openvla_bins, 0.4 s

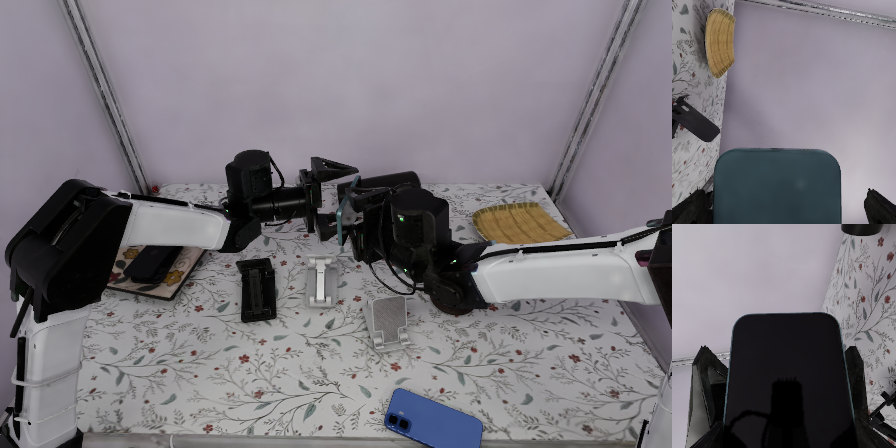R 30 -23 696, -50 -42 76, 4 86 51, 72. L 27 -52 733, 97 -14 19, -2 -86 -51, 94. Camera 668, -1 -76 -65

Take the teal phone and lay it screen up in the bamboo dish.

152 126 135 119 139 122 84 108 135 124 132 129 134 255
